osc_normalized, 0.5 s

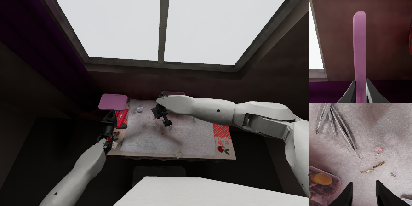R 484 21 88, 6 2 -100, -42 91 -1, 27. L 477 322 147, 100 -5 -1, -1 0 -100, 12. Base. Head 0 62. Camera 160 60 878, 47 0 -89, 1 -100 1

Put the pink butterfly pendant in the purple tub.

[-0.074, 0.088, -0.176, -0.055, 0.012, 0.104, 0.39, 0.000, 0.000, 0.000, 0.000, 0.000, 0.000, 1.00, 0.000, 0.000, 0.000, 0.000, 0.000]
